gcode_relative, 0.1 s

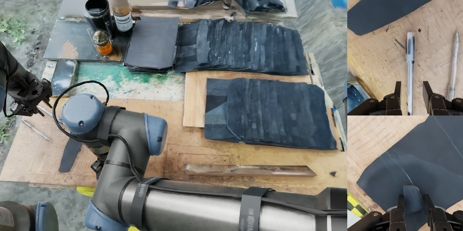R 255 200 34, 0 -1 -100, 78 -62 1, 27. L 412 471 44, 0 0 -100, -87 50 0, 30. Camera 53 14 736, 45 4 -89, 5 -100 -2

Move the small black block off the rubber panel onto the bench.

T1 G91 G1 X-0.3 Y0.0 Z2.9 A0.0 B0.0 C0.0 S0.3
T2 G91 G1 X0.3 Y-0.1 Z2.6 A0.0 B0.0 C0.0 S30.3
